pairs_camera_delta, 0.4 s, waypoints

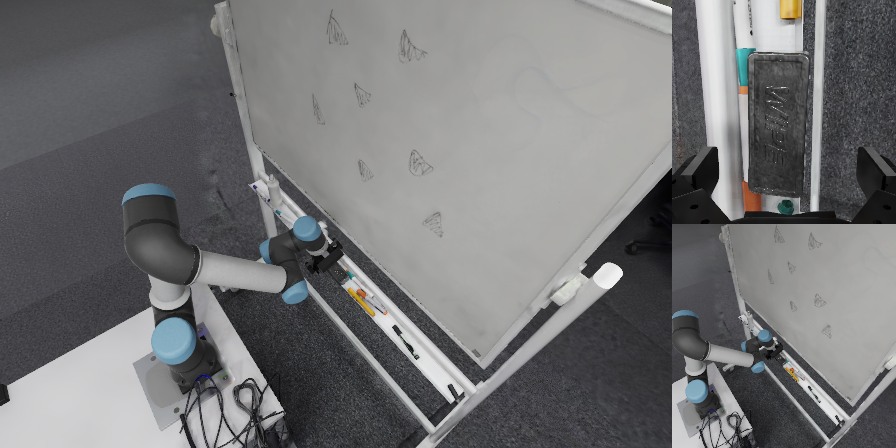R -28 139 1416, 21 45 87, -75 65 -15, 81. Camera 1300, 0 -61 -79

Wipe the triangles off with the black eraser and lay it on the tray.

position x=+16 y=+10 z=+33 rotation rx=-4.4 ry=-3.0 rz=+4.1 grip=-13
